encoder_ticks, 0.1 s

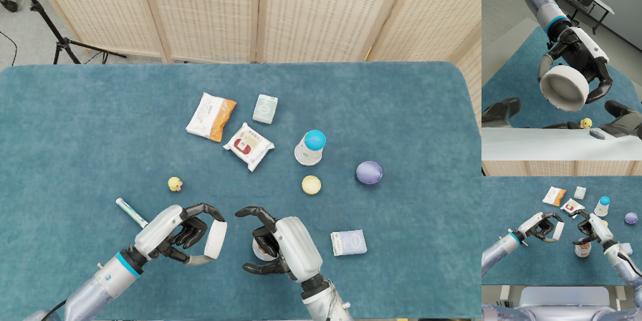R joints 24 -96 8 -108 -83 73 0, 315 -25 224, -1 95 -31, 86 16 48, 87, tips -17 83 125, -32 157 128, -32 79 85, -47 75 75, -63 69 70. L joints -18 -93 -27 -93 114 41 -46, 322 31 201, -23 -95 -21, 90 -29 33, 65, tips 3 86 123, 20 142 139, 27 74 102, 42 71 88, 56 65 74. Camera 219 -23 846, 37 1 -93, 1 -100 0
2321,953,2134,823,1102,2875,2051,87,-17,83,125,-32,157,128,-32,79,85,-47,75,75,-63,69,70,1846,995,1736,990,3344,2520,1520,65,3,86,123,20,142,139,27,74,102,42,71,88,56,65,74

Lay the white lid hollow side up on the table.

2346,909,2137,882,1045,2892,2060,87,-17,83,125,-32,157,128,-32,79,85,-47,75,74,-63,69,70,1843,979,1783,1072,3388,2640,1375,18,3,86,123,20,142,139,27,74,102,42,71,88,56,65,74
